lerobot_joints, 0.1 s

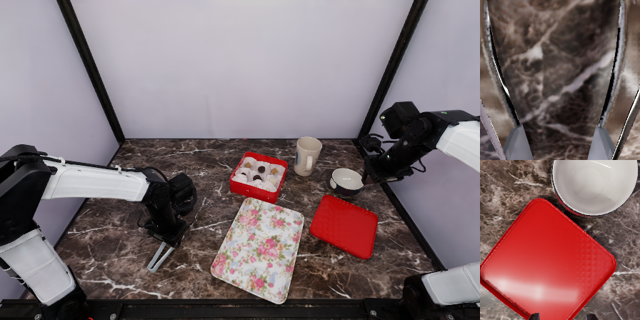R joints 11 76 73 -67 0 -1, 285 -360 193, 33 5 -94, 15 -99 0, 29. L joints -43 96 54 -48 -1 -18, 195 217 19, 0 1 -100, -43 -90 0, 46. Camera -171 11 658, 76 0 -65, 0 -100 0
{"right_j1.pos": 11.0, "right_j2.pos": 76.1, "right_j3.pos": 72.6, "right_j4.pos": -66.8, "right_j5.pos": 0.1, "right_j6.pos": -0.5, "right_grip.pos": 31, "left_j1.pos": -43.2, "left_j2.pos": 95.7, "left_j3.pos": 53.6, "left_j4.pos": -47.7, "left_j5.pos": -0.6, "left_j6.pos": -17.7, "left_grip.pos": 48}

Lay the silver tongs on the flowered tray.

{"right_j1.pos": 11.0, "right_j2.pos": 76.1, "right_j3.pos": 72.6, "right_j4.pos": -66.8, "right_j5.pos": 0.1, "right_j6.pos": -0.5, "right_grip.pos": 30, "left_j1.pos": -43.2, "left_j2.pos": 95.7, "left_j3.pos": 53.6, "left_j4.pos": -47.6, "left_j5.pos": -0.7, "left_j6.pos": -17.7, "left_grip.pos": 0}
